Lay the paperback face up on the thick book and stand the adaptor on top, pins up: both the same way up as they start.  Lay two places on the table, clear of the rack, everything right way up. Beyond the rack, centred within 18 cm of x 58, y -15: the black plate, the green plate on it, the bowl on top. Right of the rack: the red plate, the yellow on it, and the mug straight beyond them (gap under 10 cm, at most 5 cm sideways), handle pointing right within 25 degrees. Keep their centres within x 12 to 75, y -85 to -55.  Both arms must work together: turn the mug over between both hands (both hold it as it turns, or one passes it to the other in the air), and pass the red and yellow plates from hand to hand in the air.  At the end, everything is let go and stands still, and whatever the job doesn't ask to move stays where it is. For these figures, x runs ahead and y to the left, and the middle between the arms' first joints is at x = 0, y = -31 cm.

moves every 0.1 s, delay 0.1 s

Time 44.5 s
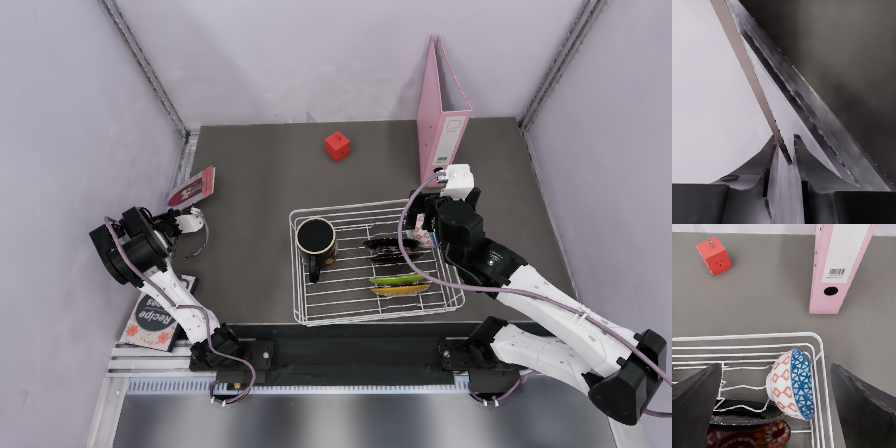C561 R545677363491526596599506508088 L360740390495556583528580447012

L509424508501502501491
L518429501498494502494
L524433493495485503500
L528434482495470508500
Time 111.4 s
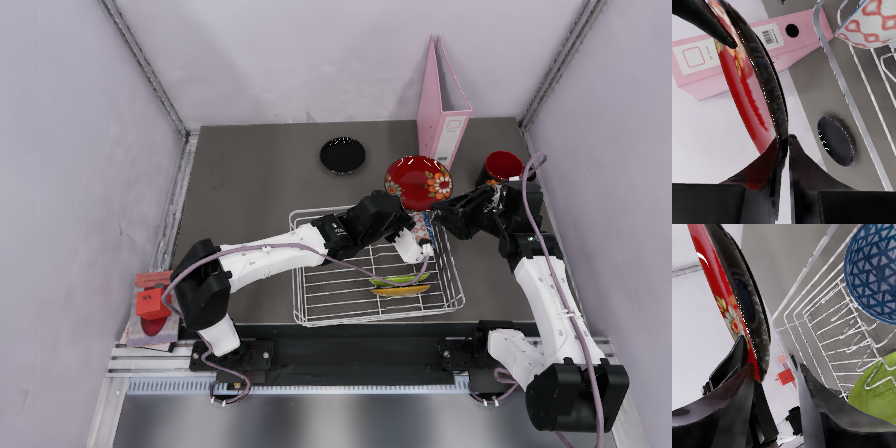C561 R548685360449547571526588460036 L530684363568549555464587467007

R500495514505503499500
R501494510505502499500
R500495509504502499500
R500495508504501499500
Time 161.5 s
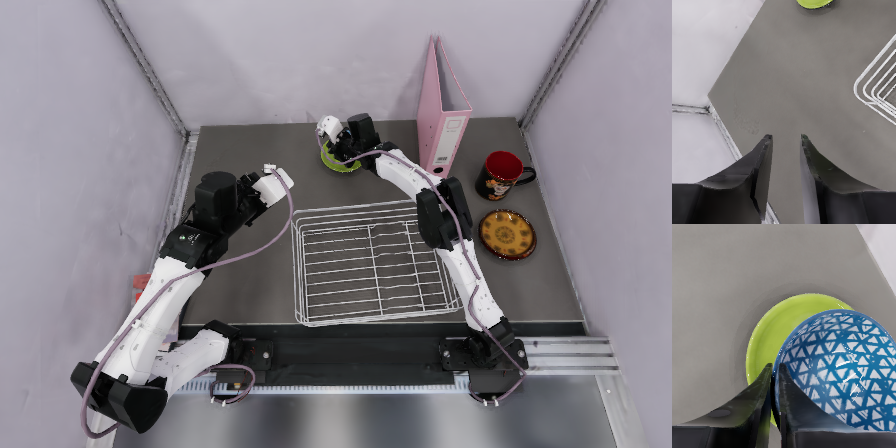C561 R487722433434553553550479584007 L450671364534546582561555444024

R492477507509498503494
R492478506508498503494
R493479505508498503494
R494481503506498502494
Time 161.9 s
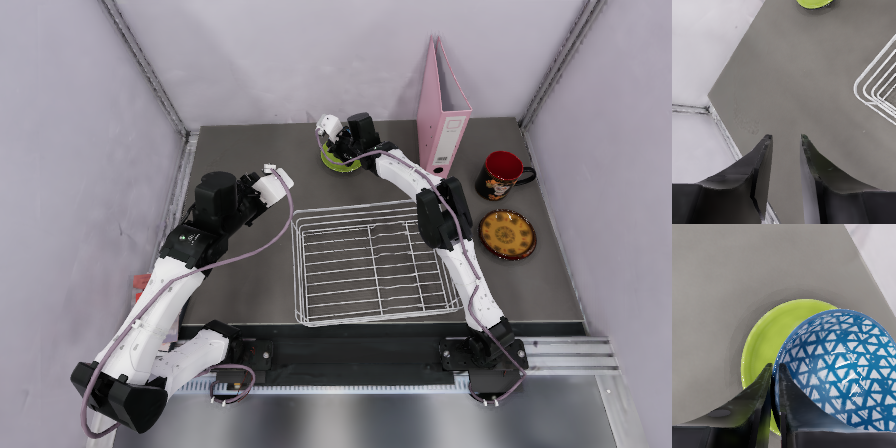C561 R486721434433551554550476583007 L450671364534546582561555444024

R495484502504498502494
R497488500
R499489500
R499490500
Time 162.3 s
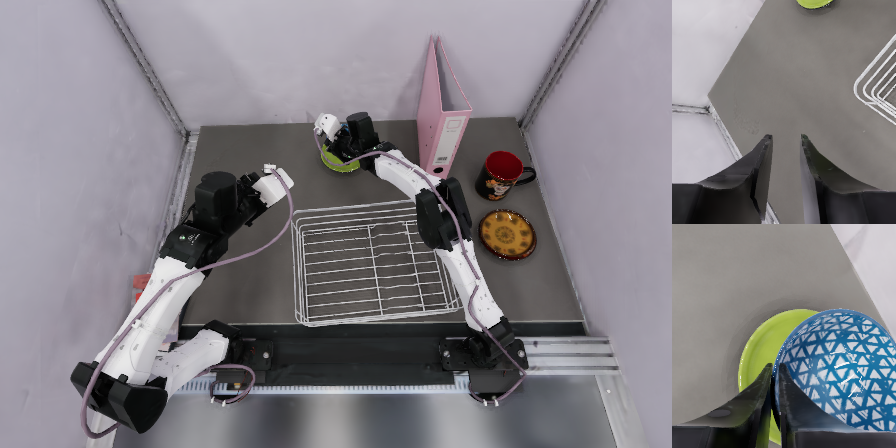C561 R485719435432549555549474583007 L450671364534546582561555444024

R500490500
R500490500
R500491500
R501492500
R501494500
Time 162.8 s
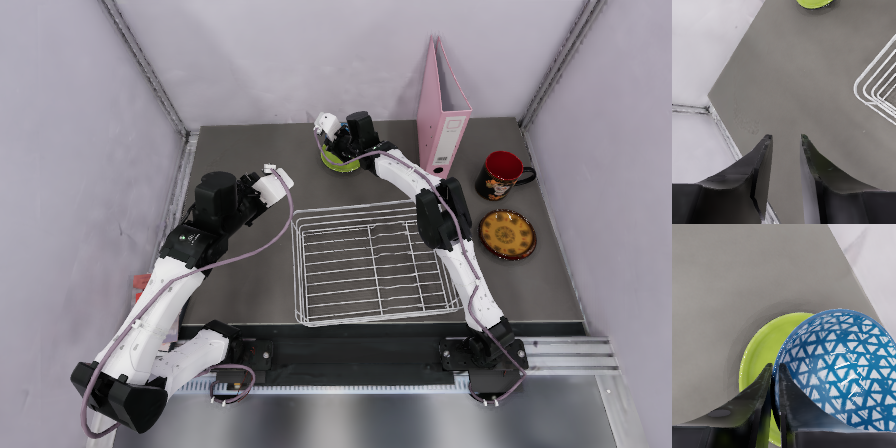C561 R485718435431548555548474583007 L450671364534546582561555444024

R502495500
R502495500
R502495500
R501497500
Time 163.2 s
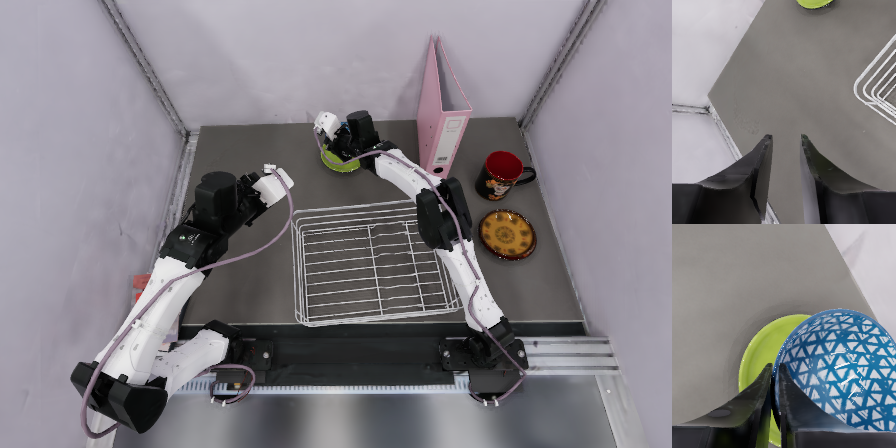C561 R484717435431547555548474583007 L450671364534546582561555444024

hold
R502504500
R502505500
R502505500
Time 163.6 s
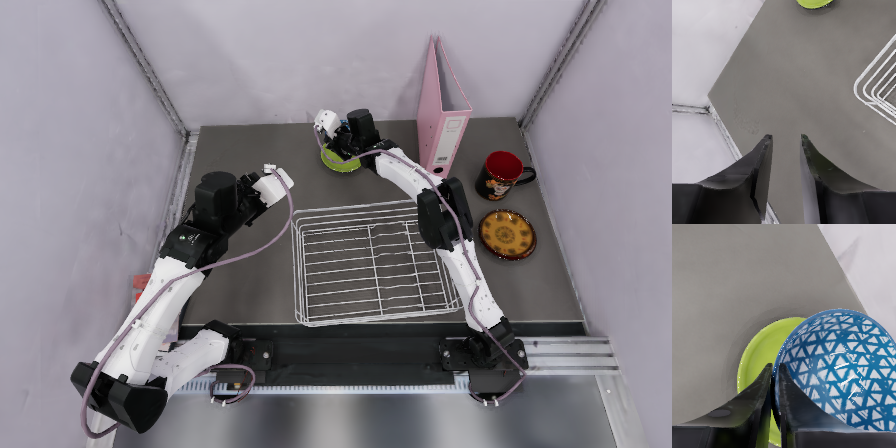C561 R484715435431547555549473583007 L450671364534546582561555444024

R501505499
R500505499
R500504499
R501504500
R501511500498501500494
R500517499497502500494
R500523499497502500494
R500530499496502500494
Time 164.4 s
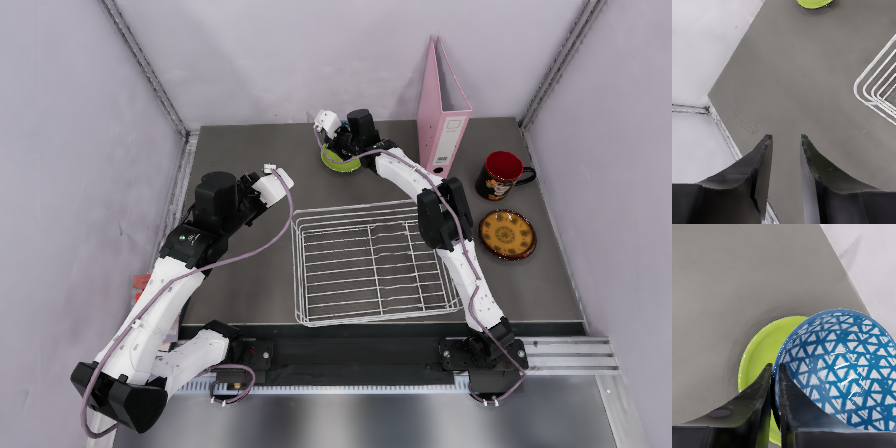C561 R484716435431547555549474583007 L450671364534546582561555444024

R501533500496502500494
R501535499496502500494
R501535499496502499494
R500534499496502499494
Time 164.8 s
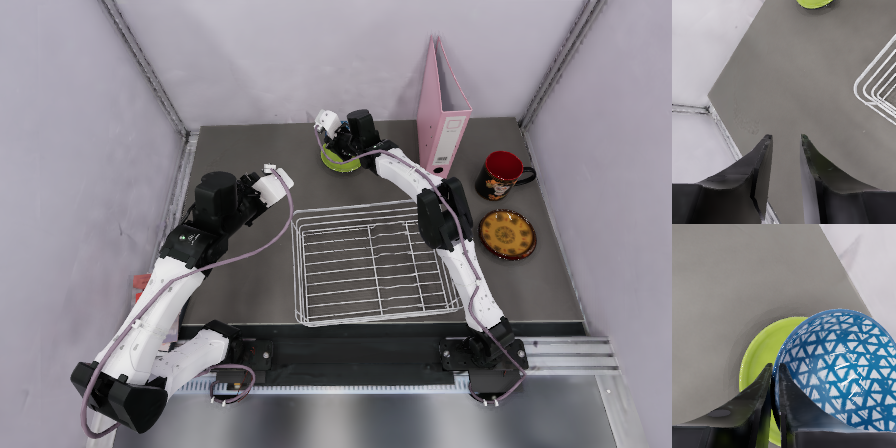C561 R484716435431546555550475583007 L450671364534546582561555444024

R500532499497501499494
R501532500497501499494
R501532500497501498494
R501532499497501498494
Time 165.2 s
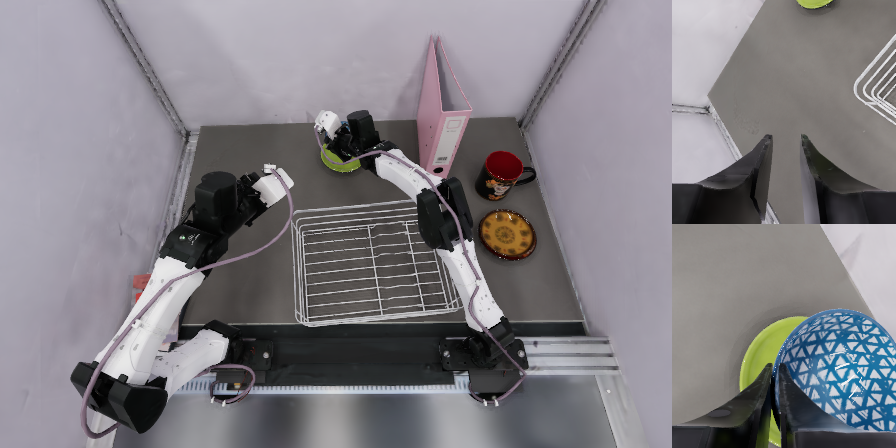C561 R484716435431546556550475583007 L450671364534546582561555444024

R501532498496501498494
R502529499496501498494
R502521499497501498494
R501508500
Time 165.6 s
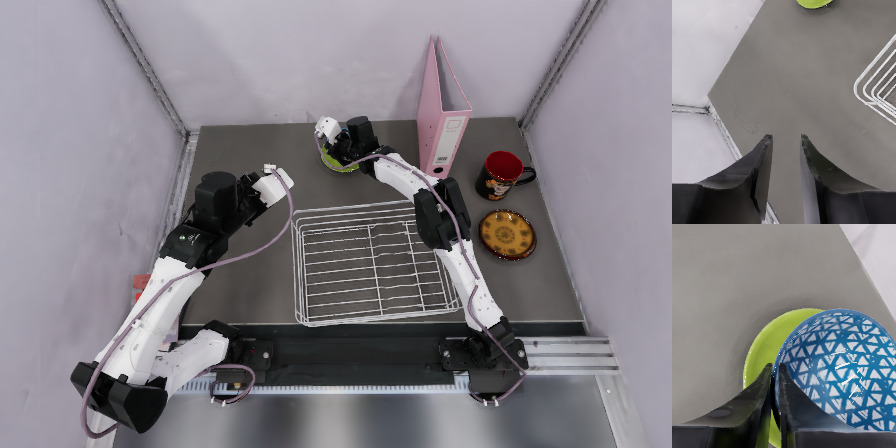C561 R484724435431548555550476583007 L450671364534546582561555444024

R501498500
R501498500
R501498499
R501498499
R501498499
R501498499
R500498499
R500498499
R501498499
R501498499
R500498499499500500530
R500498499499500500530
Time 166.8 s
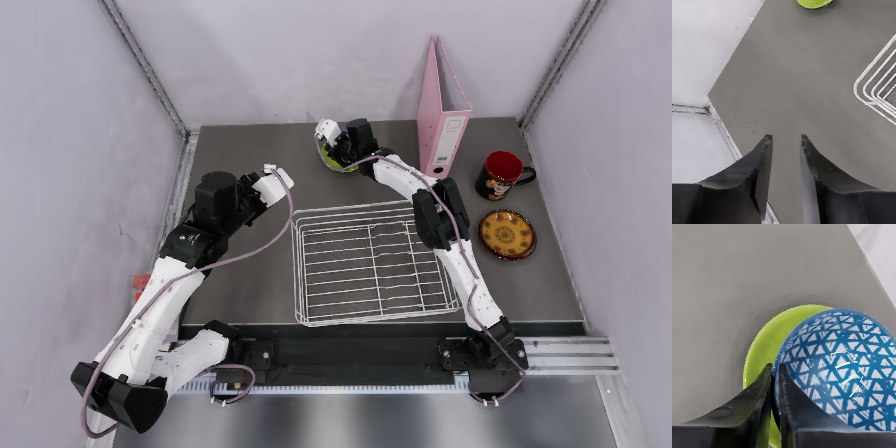C561 R484725435432548555550476583008 L450671364534546582561555444024

R503491496499500500527
R506484494
R512469488
R516453484
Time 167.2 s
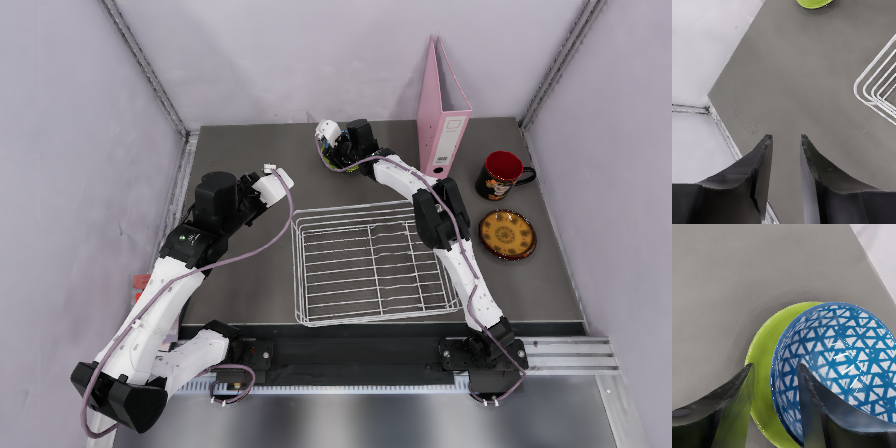C561 R485725434432549555550476583036 L450671364534546582561555444024

R520438476
R524431471
R524440469
R522453469
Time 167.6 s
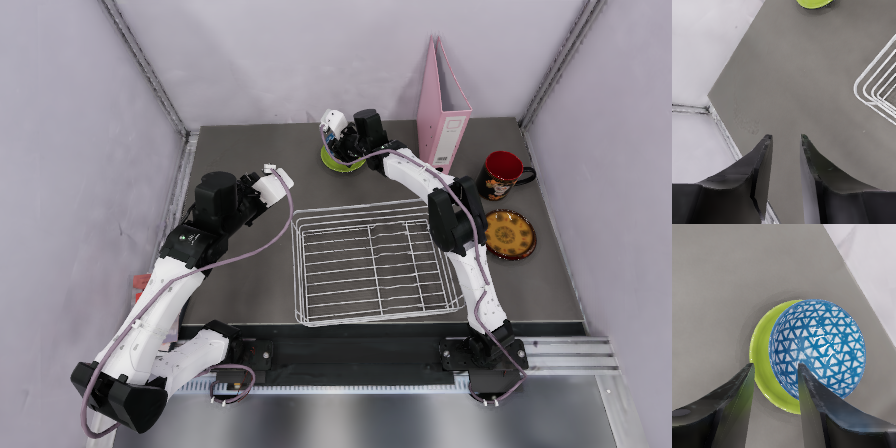C561 R490707428432547556551475582036 L450671364534546582561555444024

R515473475497499499500
R511492479495498498500
R507505486494498497500
R505511490494498497500
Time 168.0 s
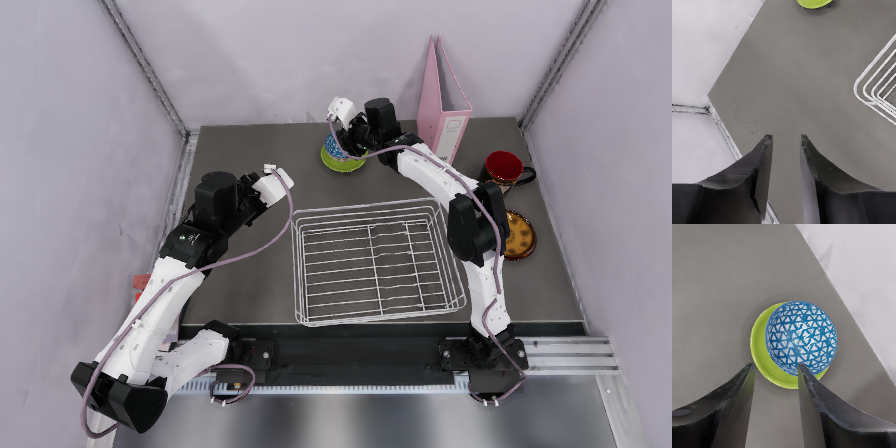C561 R494694422432545558552474581036 L450671364534546582561555444024

R504510492495498498500
R503507494496498498500
R503506494497498498500
R502505495497498499500
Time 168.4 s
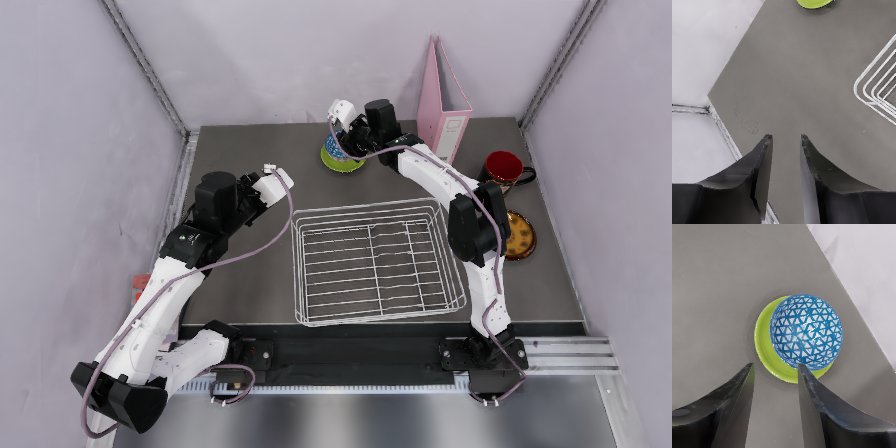C561 R495695421432547557551475582036 L450671364534546582561555444024

R502503496
R501502497
R501501497
R500500498
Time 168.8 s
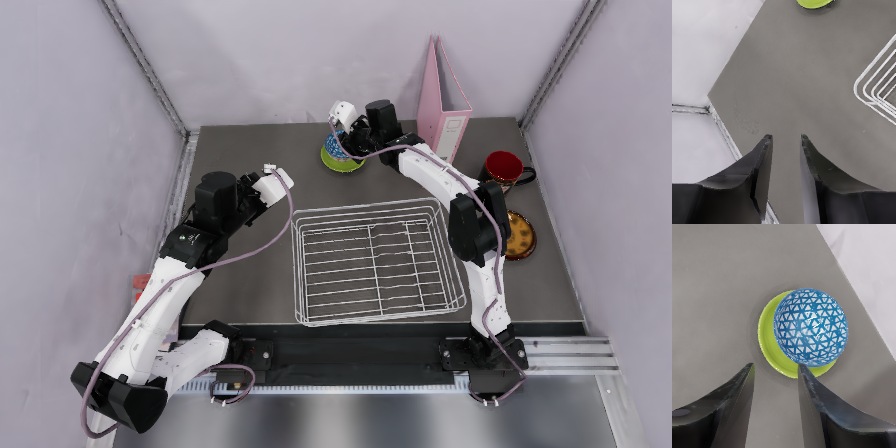C561 R495697421432549555550477583036 L450671364534546582561555444024

hold
R499497500
R499496500
R499496500
R499497501
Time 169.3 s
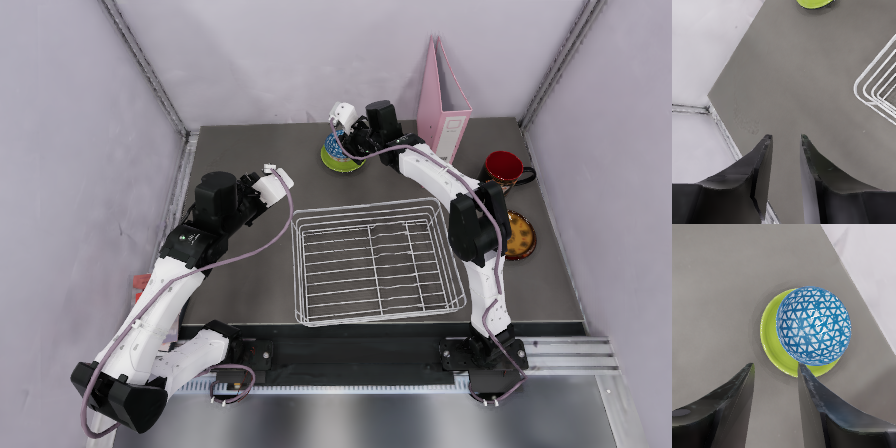C561 R495697420432549554550477584036 L450671364534546582561555444024

R499498501
hold
hold
hold
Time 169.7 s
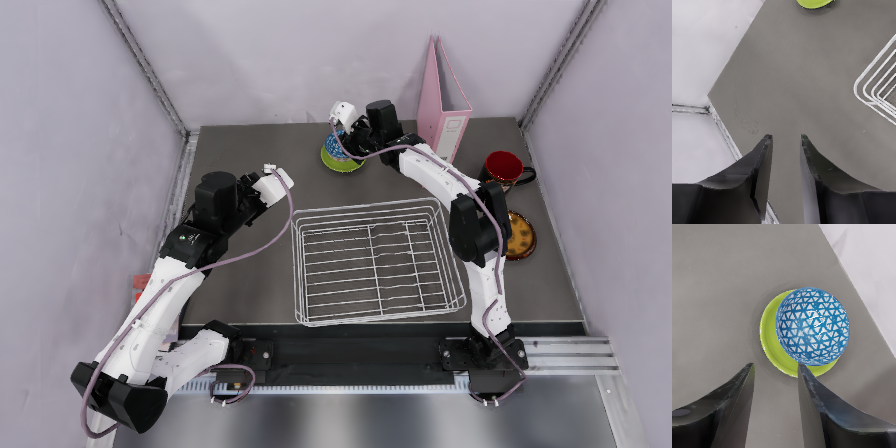C561 R495696420432549554550477584036 L450671364534546582561555444024

hold
hold
hold
hold
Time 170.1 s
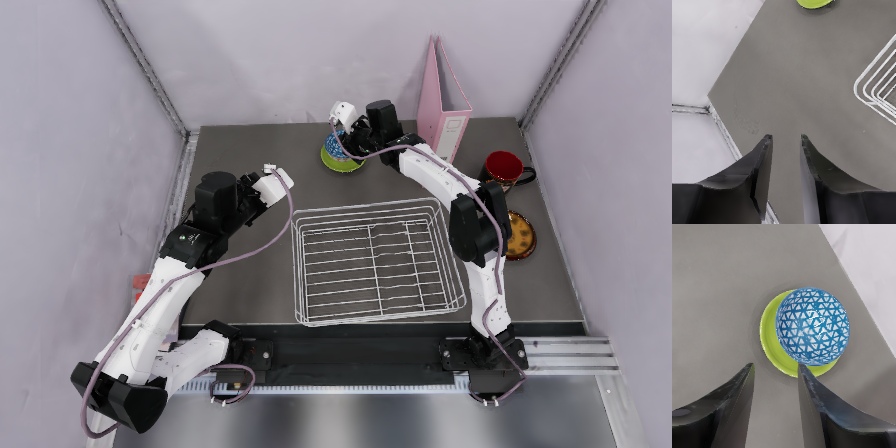C561 R495696420432549554550477584036 L450671364534546582561555444024

hold
hold
hold
hold
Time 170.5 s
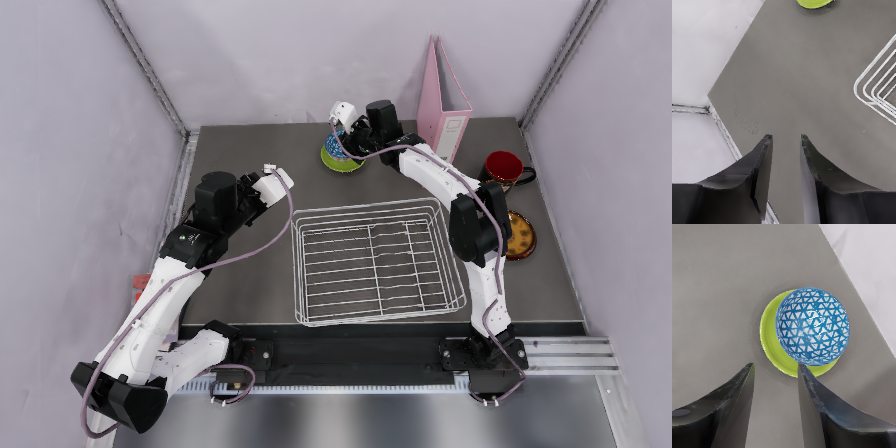C561 R495696420432549554550477584036 L450671364534546582561555444024

hold
hold
hold
hold
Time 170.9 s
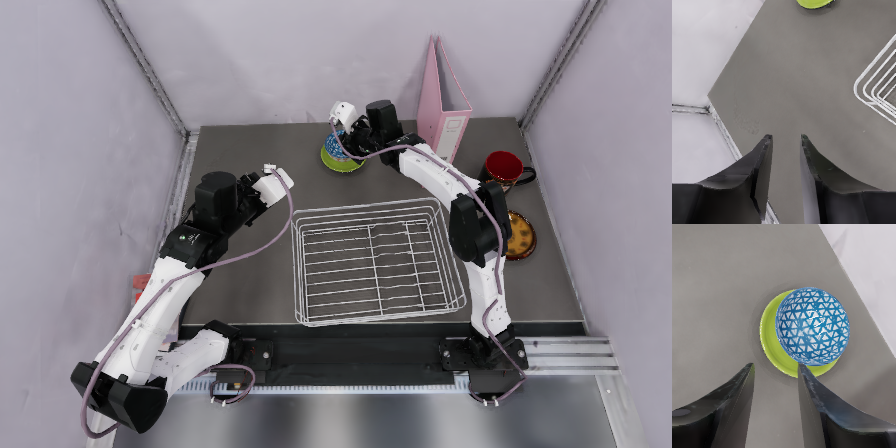C561 R495696420432549554550477584036 L450671364534546582561555444024

done
